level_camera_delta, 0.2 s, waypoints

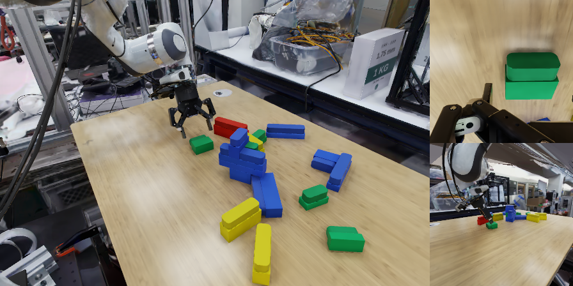R -84 446 736, 21 89 -40, 90 -1 44, 88. Camera 494, -4 55 83, 100 6 0

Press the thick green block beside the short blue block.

R502504501501500501499
